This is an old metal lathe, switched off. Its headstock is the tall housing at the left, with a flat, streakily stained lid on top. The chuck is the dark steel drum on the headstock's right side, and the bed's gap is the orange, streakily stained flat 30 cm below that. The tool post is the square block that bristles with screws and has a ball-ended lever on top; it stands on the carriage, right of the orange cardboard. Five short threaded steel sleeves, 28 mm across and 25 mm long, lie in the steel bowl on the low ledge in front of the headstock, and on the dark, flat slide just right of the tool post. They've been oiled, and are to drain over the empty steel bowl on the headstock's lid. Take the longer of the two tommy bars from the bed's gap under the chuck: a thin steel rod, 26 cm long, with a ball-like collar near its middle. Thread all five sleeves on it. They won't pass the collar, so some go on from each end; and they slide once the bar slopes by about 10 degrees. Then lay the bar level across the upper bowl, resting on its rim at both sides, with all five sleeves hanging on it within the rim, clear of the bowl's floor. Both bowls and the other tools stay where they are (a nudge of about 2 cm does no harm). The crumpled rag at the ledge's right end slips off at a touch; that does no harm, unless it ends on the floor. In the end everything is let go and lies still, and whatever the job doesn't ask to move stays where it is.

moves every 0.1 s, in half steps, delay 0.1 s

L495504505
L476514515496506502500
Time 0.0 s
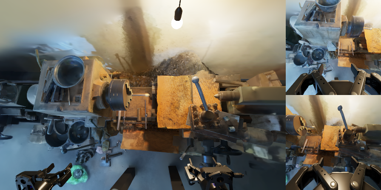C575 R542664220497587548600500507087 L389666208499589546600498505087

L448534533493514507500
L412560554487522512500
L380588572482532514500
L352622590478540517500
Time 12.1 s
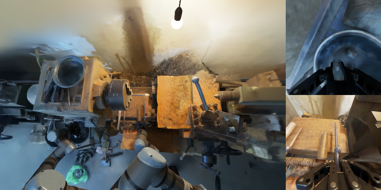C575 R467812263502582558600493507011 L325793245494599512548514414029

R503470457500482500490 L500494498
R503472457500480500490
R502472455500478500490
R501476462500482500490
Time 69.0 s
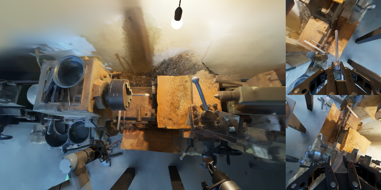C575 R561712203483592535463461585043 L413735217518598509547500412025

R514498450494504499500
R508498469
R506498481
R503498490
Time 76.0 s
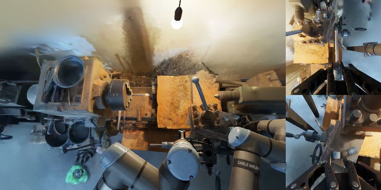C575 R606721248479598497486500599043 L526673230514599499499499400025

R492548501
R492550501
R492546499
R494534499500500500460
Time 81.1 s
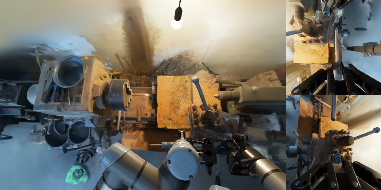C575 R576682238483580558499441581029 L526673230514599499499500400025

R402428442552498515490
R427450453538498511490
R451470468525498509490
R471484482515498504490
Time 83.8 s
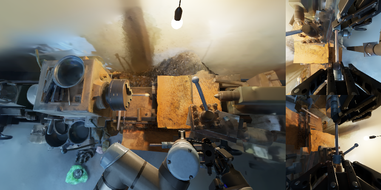C575 R556675230476562575506424565029 L526672230514599499499500400025

R464496499
R462496499
R462496499
R458496499
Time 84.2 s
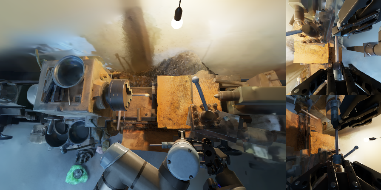C575 R551675230476562575506424564029 L526672230514599499499500400025

R456496500
R456496500
R458496499
R462496499
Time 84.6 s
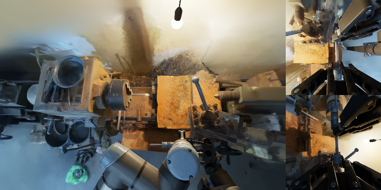C575 R546675230476562575506424564029 L526672230514599499499500400025

R471500498
R480502499
R486504498
R490504499
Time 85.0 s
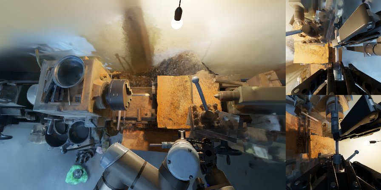C575 R542675230476562575506424564029 L526672230514599499499500400025

R492504499500500500514
R496502499500500500514
R498500498500500500514
R500498498500500500514
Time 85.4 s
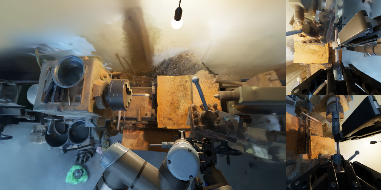C575 R541675230476562575506424565032 L526672230514599499499500400025

R500498500500500500511
hold
hold
hold
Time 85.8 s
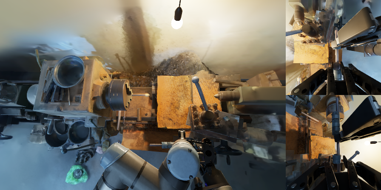C575 R541675230476562575506424565043 L526672230514599499499500400025

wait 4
R503492492
R506486481
R509480473
R512474466
R511472464
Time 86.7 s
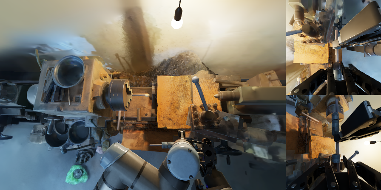C575 R542673228476562575506424565043 L526672230514599499499500400025

R510474468
R507482477
R504488485
R503494492
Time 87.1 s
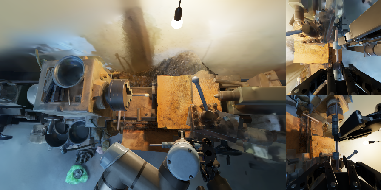C575 R543671225476562575506424565043 L526672230514599499499500400025

R501496496
hold
hold
hold
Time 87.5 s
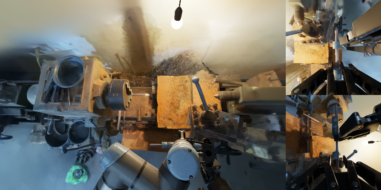C575 R543670224476562575506424565043 L526672230514599499499500400025

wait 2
R508500503498502500500
R534496512488512504500
R574490525477524509500
R618486535464536517500
R658482538453548524500
R690482536448556533500
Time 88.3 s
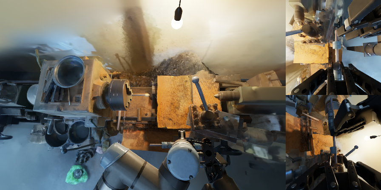C575 R553668227481568570516431571043 L526672230514599499499500400025

R703486526448558537500
R694490515454556536500
R658494506466546531500
R609496502479532521500
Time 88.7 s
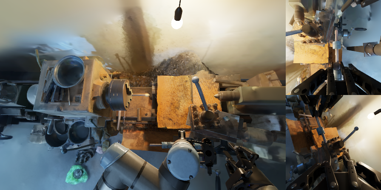C575 R576666230485579559542451576043 L526672230514599499499500400025

R566500499488518514500
R534500500493510507500
R516502500497504504500
R508502501
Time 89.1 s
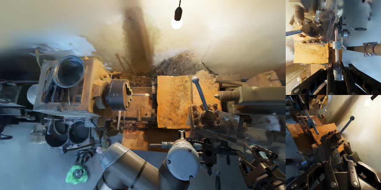C575 R584666230486582556550457575043 L526672230514599499499500400025

hold
hold
hold
hold
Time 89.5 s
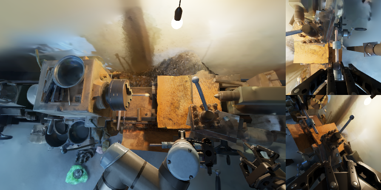C575 R584666230485582556551458575043 L526672230514599499499500400025

R503510510498504502500
R517538534491514509500
R535582568480528519500
R554632602469544528500
R569682626460558535500
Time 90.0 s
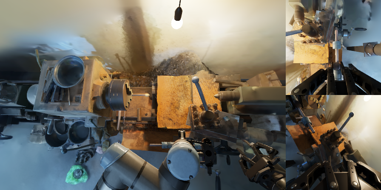C575 R587672235485584552558465573043 L526672230514599499499500400025

R576718635453566538500
R558678605464554531500
R555684596463554529500
R547672579467548524500
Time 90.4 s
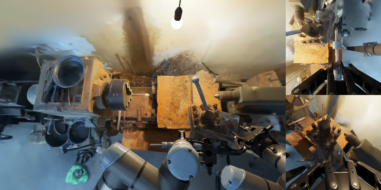C575 R595695250483590541578487561043 L526672230514599499499500400025

R538646562472540520500
R528606543479530513500
R517566526489518507500
R510536513494510503500
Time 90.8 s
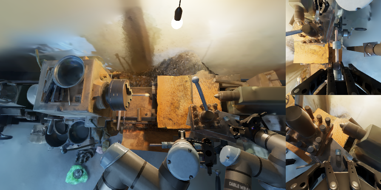C575 R599712257482592534587499548043 L526672230514599499499500400025

R505516507
R502508504
hold
hold
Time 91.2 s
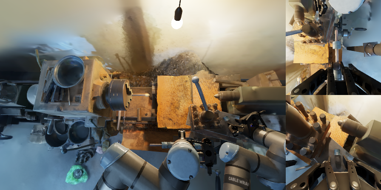C575 R600714258482593533588500547043 L526672230514599499499500400025

hold
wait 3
R499510504492500501500
R499520510484500500500
R500530516478498501500
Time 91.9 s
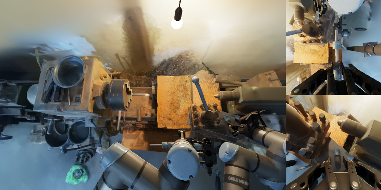C575 R600715258482593532589501547043 L526672230514599499499500400025

R500524516480500501500
R500528518478498501500
R500530518476500501500
R501534520474498501500
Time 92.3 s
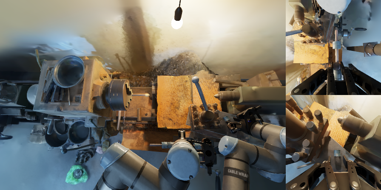C575 R600718260482596523588505547043 L526672230514599499499500400025

R502528516478500501500
R500532514484500500500
R497536510492500499500
R495540509
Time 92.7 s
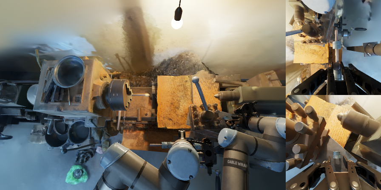C575 R600722262482597515588509546043 L526672230514599499499500400025

R493544509
R493542507
R495530505498500500460
R496520502498500500460
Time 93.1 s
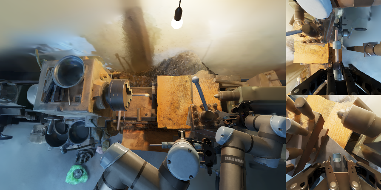C575 R599727263482597514588509546043 L526672230514599499499500400025

R498512502498500500460
R500506500
R500504500500500500470
R500504500500500500471
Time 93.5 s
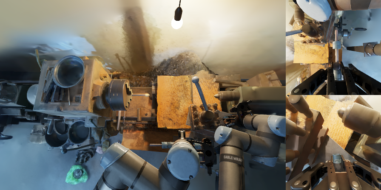C575 R599728263482597514588510546029 L526672230514599499499500400025

R500504500500500500471
R500504500500500500471
hold
hold
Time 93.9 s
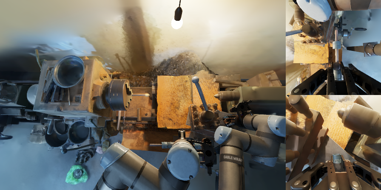C575 R599728263482597514588509546029 L526672230514599499499500400025

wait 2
R500490498
R500478498
R500480498
R504468499
R508460501
R512454502
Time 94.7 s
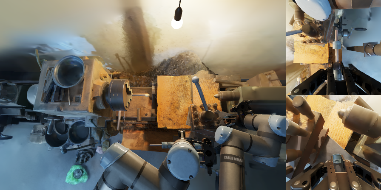C575 R599726263482597514588510546029 L526672230514599499499500400025

R516450502
R518448502
R516454500
R516454500
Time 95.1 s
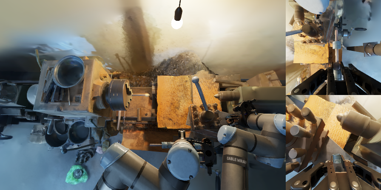C575 R600721263482597514588510547029 L526672230514599499499500400025

R516452500
R516450502
R516448502
R516448502
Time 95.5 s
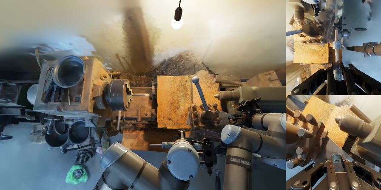C575 R602716263482597514588510547029 L526672230514599499499500400025

R516452500
R512464500
R508474499
R506484499
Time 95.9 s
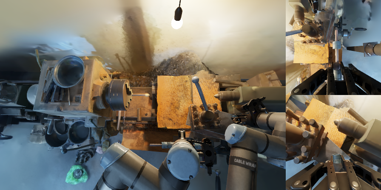C575 R603711264482597514588510547029 L526672230514599499499500400025

R504490499
R502492500
R502494500
R502494500
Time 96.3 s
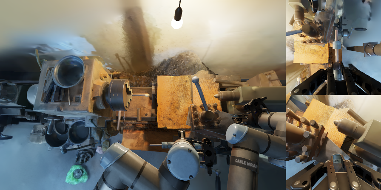C575 R604710264482597514588510546029 L526672230514599499499500400025

R502496500
hold
hold
hold
